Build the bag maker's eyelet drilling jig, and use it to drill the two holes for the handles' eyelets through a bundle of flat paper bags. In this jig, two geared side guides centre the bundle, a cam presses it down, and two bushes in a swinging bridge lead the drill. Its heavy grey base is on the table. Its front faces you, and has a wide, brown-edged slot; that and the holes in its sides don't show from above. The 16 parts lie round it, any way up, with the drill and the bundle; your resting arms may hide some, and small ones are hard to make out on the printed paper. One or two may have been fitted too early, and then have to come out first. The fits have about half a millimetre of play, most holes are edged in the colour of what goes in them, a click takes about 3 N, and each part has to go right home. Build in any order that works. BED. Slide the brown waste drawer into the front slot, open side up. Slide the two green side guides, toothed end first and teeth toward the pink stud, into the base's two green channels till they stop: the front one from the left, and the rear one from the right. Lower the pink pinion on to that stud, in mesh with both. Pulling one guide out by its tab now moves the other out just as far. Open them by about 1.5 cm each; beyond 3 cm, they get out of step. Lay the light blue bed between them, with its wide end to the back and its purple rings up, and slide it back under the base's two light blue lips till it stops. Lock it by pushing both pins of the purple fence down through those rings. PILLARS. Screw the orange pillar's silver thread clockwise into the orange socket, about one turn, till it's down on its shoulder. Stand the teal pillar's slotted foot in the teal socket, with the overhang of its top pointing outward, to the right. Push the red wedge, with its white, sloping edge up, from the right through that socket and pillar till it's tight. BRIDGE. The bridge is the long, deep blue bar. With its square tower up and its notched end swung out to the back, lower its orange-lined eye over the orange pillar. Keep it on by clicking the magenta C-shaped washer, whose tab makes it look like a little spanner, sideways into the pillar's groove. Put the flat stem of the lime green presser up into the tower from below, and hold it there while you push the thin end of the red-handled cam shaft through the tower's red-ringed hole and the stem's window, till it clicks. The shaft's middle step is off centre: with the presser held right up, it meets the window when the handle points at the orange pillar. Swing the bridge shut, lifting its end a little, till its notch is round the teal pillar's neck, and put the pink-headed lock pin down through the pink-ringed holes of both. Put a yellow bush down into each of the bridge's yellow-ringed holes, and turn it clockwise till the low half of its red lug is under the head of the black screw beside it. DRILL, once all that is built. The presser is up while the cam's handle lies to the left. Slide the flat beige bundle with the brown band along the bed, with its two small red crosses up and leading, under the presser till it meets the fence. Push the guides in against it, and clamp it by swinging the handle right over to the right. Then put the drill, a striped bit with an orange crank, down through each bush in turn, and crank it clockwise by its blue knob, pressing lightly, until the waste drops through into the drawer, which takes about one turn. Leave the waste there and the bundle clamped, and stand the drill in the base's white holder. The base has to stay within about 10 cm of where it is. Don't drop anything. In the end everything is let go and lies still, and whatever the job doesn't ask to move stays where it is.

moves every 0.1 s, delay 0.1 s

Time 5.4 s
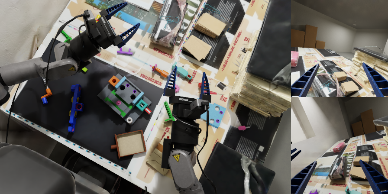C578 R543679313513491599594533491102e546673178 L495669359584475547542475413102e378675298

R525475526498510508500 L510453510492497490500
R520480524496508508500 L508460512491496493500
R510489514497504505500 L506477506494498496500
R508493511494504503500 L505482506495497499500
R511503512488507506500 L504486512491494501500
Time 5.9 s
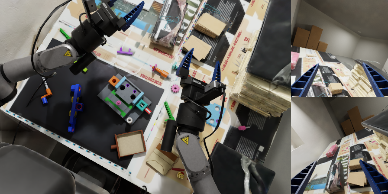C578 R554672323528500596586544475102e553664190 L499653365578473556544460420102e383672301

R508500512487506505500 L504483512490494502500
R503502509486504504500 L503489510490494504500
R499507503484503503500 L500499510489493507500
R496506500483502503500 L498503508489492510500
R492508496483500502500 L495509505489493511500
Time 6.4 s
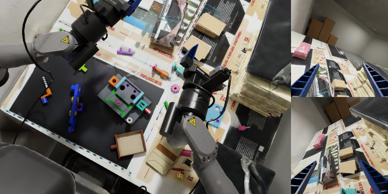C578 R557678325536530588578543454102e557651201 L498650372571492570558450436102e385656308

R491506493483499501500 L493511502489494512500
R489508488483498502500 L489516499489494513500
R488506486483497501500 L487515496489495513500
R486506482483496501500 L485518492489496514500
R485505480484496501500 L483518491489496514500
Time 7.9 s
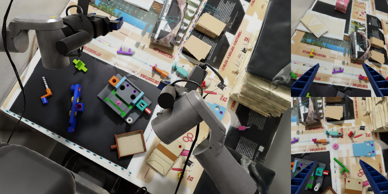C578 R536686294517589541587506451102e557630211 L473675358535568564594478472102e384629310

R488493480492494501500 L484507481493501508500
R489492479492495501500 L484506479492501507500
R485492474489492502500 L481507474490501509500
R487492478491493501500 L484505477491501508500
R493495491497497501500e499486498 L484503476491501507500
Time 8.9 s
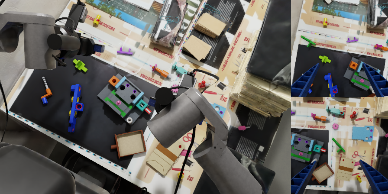C578 R529683280509597524593500463102e557623211 L455682336514591540597496474102e381625309

Re499492499 L493501486495502503500
Re499491499 L494500489496501502500e497490497
L496500491497501502500e497489497
L496500493
L496500493498501501500
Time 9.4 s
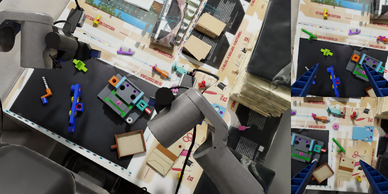C578 R529683280509597524593500463102e556621211 L452682331511594533596499473102e381622308

L496501493497501502500
L497500494
L498500494498501501500
Re499493499 L499500495e499494498
Re499494499 Le499494498
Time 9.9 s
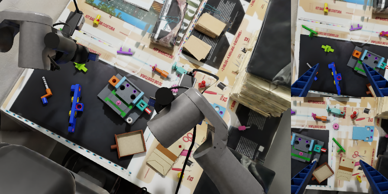C578 R528683280509597524593501463102e556621211 L450683328509595530596500472102e380621308

hold
hold
hold
hold
R488508494499505502460
R477516488498511503460
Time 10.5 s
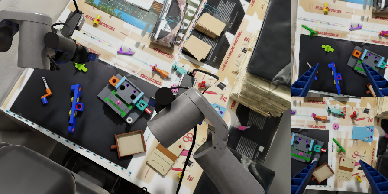C578 R528683280509597524592501461096e556620211 L450682328509595530596500472102e380620308

R475517487497510503460
R475518486497509504462
R474519485498511504474
R476518486498510503488
R476518486497510503500
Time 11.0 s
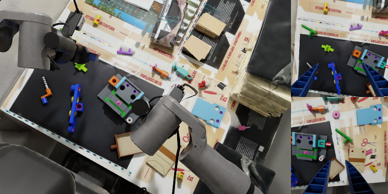C578 R516691273507598519582505443033e555623215 L450682328509595530596500472102e380620308

R473520485497512504500
R475519486497510503500
R476518486497510503500
R474519485497512503500
R475518486497510503500
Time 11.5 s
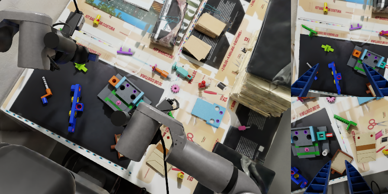C578 R504700267506599514567506426032e553627221 L450682328509595530596500472102e380620308

R475518486497510503500
R473520485497512503500
R475518485497510502500
R475518484497510502500
R474519484497511502500
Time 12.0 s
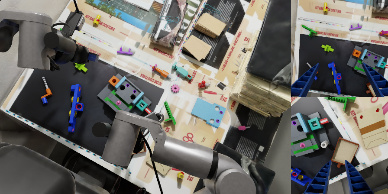C578 R491709261503600509550506414032e549633230 L450682328509595530596500472102e380620308

R476518484496510502500
R476519485496510502500
R476519485497511502500
R478518485497510501500
R487511490497505501500
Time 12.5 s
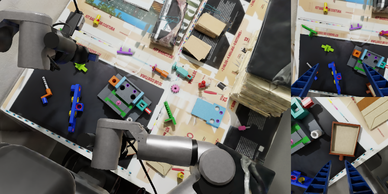C578 R479718254501600504531504405032e543641237 L450682328509595530596500472102e380620308

R491512493498503500500
R492514495499504500500
R492514493498504500500
R494511495498503501500
R495509496499502501500
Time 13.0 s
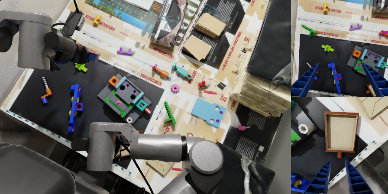C578 R474723251500600502525502403032e539646241 L450682328509595530596500472102e380620308

R496508496499503500500
R496507496
R496507497499502500500
R497507497
R498506497
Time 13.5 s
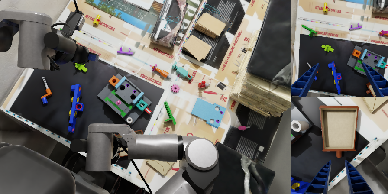C578 R472727250500600501521501402032e538649241 L450682328509595530596500471102e380620308

R499503498
R499502499
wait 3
R500511499
R500518499500501500500
R501520497
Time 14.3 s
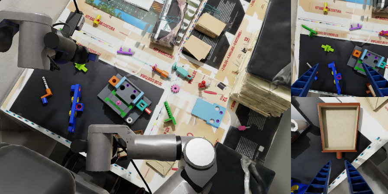C578 R471730250500600501520501402032e537651241 L450682328509595530596500471102e380620308

R500512498
R500510498
R499510500
R500510499
R500508499
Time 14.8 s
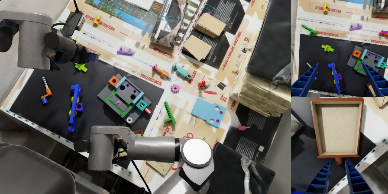C578 R471736250500600501520501402032e537655240 L450682328509595530596500471102e380620308

R500508499
R500506499
R500506499
R500506500
R500504499500500500474
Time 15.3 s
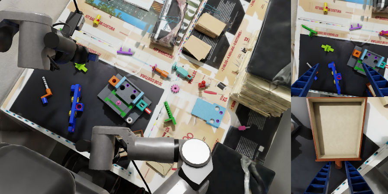C578 R471740250500600501520501402032e536657239 L450682328509595530596500471102e380620308

R500502499500500500474
R500501499500500500486
R500500499500500500491
R500500499499500500491
R500500499499500500491
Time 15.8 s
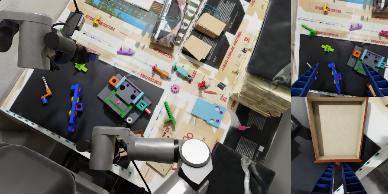C578 R471740250500600501520501402015e536657239 L450682328509595530596500471102e380620308

hold
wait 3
R500492500 L497508501496496499500
R499484500 L494517502491492498500
R498471504502499500490 L491522504489490498500
R498464506502498500490 L491522504489490499500
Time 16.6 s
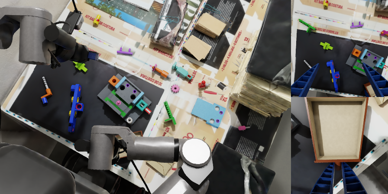C578 R471736248500600499520499402016e536655240 L449686328509597523597496478102e379622308

R498468507502497500490 L493518503491492500500
R492471510502493500490 L493519502490491500500
R486469511501489500490 L493522501488490499500
R487476512502491500490 L494518502491492500500
R485485514502489500490 L493520502491492501500
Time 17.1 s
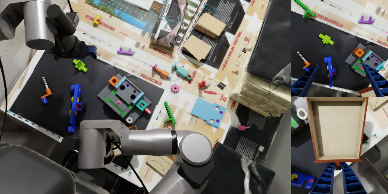C578 R467721251500600499531499405016e533647246 L445696330508599506600493495102e378627309

R480491514500484499490e478485518 L493524502488490501500
R476494517501482500490e474486519 L493518502491492501500
R477497516501483500490 L498506500497497500500
R477502514500483499490
R476505514501483499490
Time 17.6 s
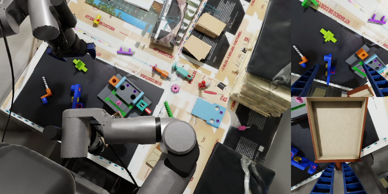C578 R456718257500600499557500418016e523643253 L443703330507600495600493506102e379631309

R479517512501485500490
R484525510500488500490
R490524506499492499490
R495520503500496500490
R498518501
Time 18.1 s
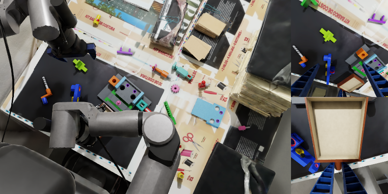C578 R448727263500600500574500433016e513647257 L443703330507600495600493506102e379631309

R500517499
R500514499
R500511500
R500508500
R500507500
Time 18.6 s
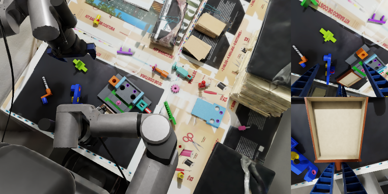C578 R448734263500600500574500433016e512650256 L443703330507600495600493506102e379631309

R500508500
R500508500
R500507500
R500504500
hold
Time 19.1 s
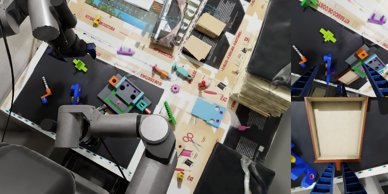C578 R447737263500600500574500433016e512652256 L443703330507600495600493506102e379631309

hold
hold
R502500502500499499490
R504500503
R504500504
R505499504
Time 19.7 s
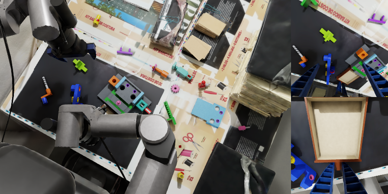C578 R448738263500600500575500434016e512652256 L443703330507600495600493506102e379631309

R505499505
R504499505
R503499505
R504499505
R504499505
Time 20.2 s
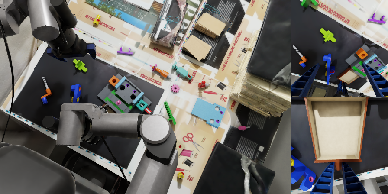C578 R449738264500600499575499434016e512652256 L443703330507600495600493506102e379631309

R503499505
R503499505
R503499505
R503499505
R503499505
R503499505
R503499505
R503499505
R503499505
R503499505
R503499505
R503499505
R502499503
R500498502
R499497500
R497497499
R498498499
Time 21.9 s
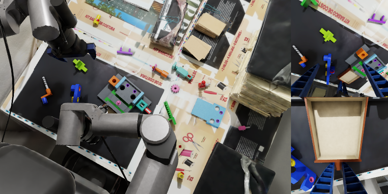C578 R449738264501600500575499433016e512652256 L443703330507600495600493506102e379631309

R500498501
R502498503
R502499503
R502499504
R503499505
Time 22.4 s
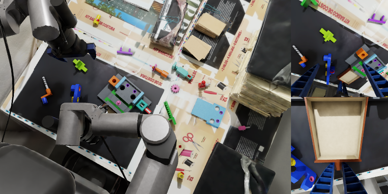C578 R449737264501600500575499434016e513652256 L443703330507600495600493506102e379631309

R501499503
R501499502
R501499502
R501499502
R501499502
R501499502
R501499502
hold
R507501507
R513502514
R515502517
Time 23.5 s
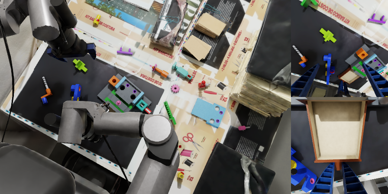C578 R451737267501600500575499434016e514651256 L443703330507600495600493506102e379631309

R512501514
R511500513
R512500514
R513501514
R513501515
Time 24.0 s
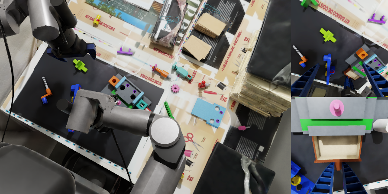C578 R459737275501600500575499434016e518650254 L443703330507600495600493506102e379631309

R512501514
R511501513
R507501508
R505501506
R505501505
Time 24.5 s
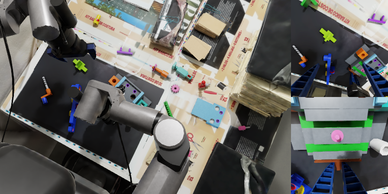C578 R465737282501600500575499434016e520649254 L443703330507600495600493506102e379631309

R505501506
R503501504
R503501503
R501501501
R501501501
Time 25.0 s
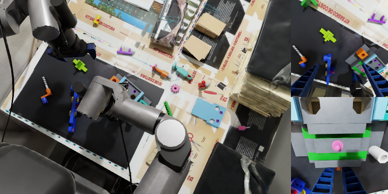C578 R468737285501600500575499434016e521648253 L443703330507600495600493506102e379631309

R502501502
R503501503
R503501503
R503501503e502505498
R502501503e502505498
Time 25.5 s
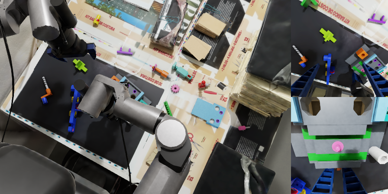C578 R468737285500600499575499434016e521649253 L443703330507600495600493506102e379631309

R502501503
R503501503
R503501503
R502501503
R502501503
R503501503
R503501503
R502501503
R502501503
R503501503
R501500501500500500515
R500500499500500500515
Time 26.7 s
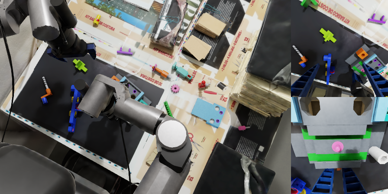C578 R468737285500600499575499434017e522649253 L443703330507600495600493506102e379631309

R500491499500500500512
R497483497
R504468498500497501500
R511459496501494501500
R524460495503489501500
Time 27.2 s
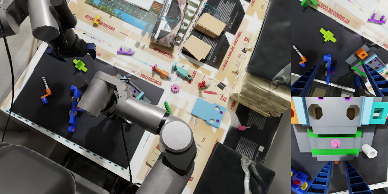C578 R470728285501600499577499436029e525645252 L443703330507600495600493506102e379631309

R532466492504484502500
R536479491504484502500
R534488491504485501500e533497472
R524496491502490501500e523503478
R524499490502490501500
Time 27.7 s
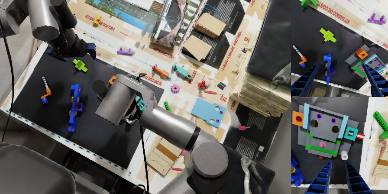C578 R487716282499600507591504458029e540637241 L443703330507600495600493506102e379631309

R529501490503486501500
R524502491502490501500
R524502491502490501500
R528501491503486501500
R525502491503490501500
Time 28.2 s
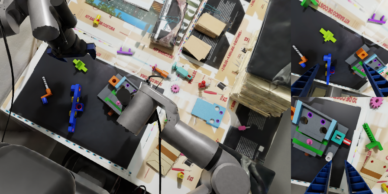C578 R501715279496599512598506480029e550636229 L443703330507600495600493506102e379631309

R523502491503490501500
R527502490503487500500
R524502492502491500500
R524503491503490500500
R528504491504487500500
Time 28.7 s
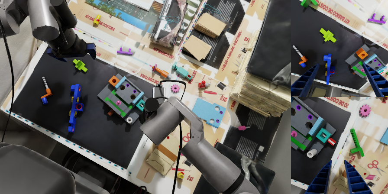C578 R515715276495598517600505501029e556633214 L443703330507600495600493506102e379631309

R525504491502491500500
R523506492502491500500
R524508493503489500500
R525509491503491500500
R512506494501496500500
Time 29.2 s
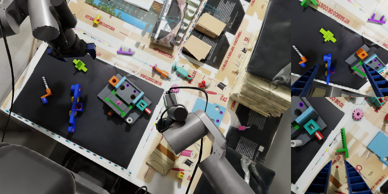C578 R529717273492597523597502522029e559630202 L443703330507600495600493506102e379631309

R506510496500498500500
R504514498500496501500
R504516496500496501500
R503514497
R502511497500498501500e501509497
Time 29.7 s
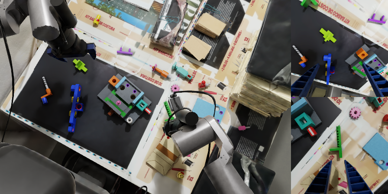C578 R534721273492597524596501529029e560631198 L443703330507600495600493506102e379631309

R501510497
R500509498500498501500
R500509499
R499509499500498501500
R498508498
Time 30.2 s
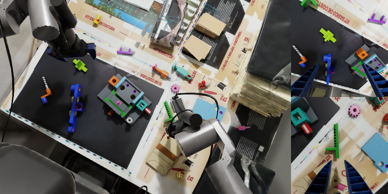C578 R536724273492596525595500532029e560633197 L443703330507600495600493506102e379631309

R497505498
R496503498
R495503498
R495503498
R495503498
R496502498
R498501499
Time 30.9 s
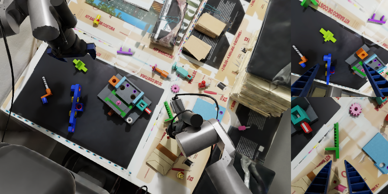C578 R536725273491596525594500533029e560634197 L443703330507600495600493506102e379631309

hold
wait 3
R499510502
R498518504
R498520503
R499512502
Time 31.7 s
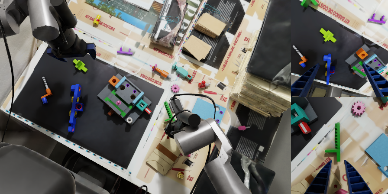C578 R535730273490596525594501533029e560636199 L443703330507600495600493506102e379631309

R500509502
R500509503
R500509502
R499508502
R500507502
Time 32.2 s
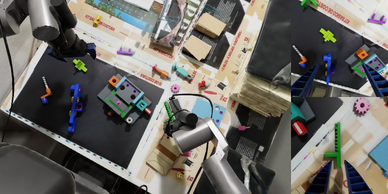C578 R535735275490596525594501533029e559639201 L443703330507600495600493506102e379631309

R500506501
R501505501
R500505502
R500503501500501500471
R500502500500501500471
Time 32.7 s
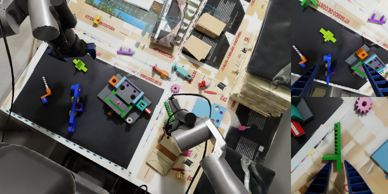C578 R534738275490596525594501533023e559641202 L443703330507600495600493506102e379631309

R501500500500500500484
R501500500500500500491
R501500500500500500491
R501500500500500500491
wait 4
R500493500
R500485500
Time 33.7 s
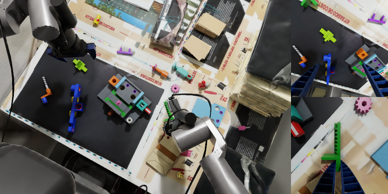C578 R534738275490596524595501532010e559641202 L443703330507600495600493506102e379631309

R492473502500495499491
R484466504501491499491
R473470505501486500491
R469478505500483500491
R466484504500482500491
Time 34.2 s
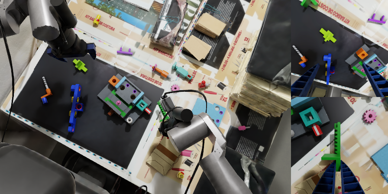C578 R527727274487597521589502545010e559637203 L443703330507600495600493506102e379631309

R465485504501482500491
R467488503501483500491
R472491504501486500491
R478494503501489500491
R485501502500492500491
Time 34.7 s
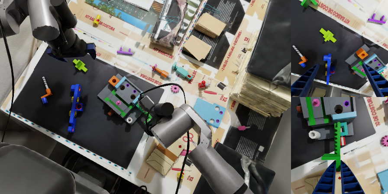C578 R512722275482597517574502568010e558637210 L443703330507600495600493506102e379631309

R490507501500495500491
R494509501
R495508500500498501491
R495508499500498501491
R496506500500498500491
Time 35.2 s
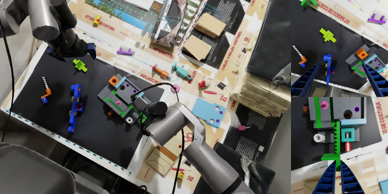C578 R509725276480597516569502573010e557640213 L443703330507600495600493506102e379631309

R495506499
R496506500500498500491
R497505500
R498502500
hold
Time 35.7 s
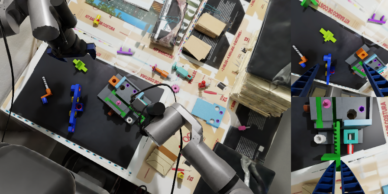C578 R507728276480597516567502574010e556641214 L443703330507600495600493506102e379631309

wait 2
R499501502499499499491
R498503502499498498491
R497502504
R497500504
R497500503
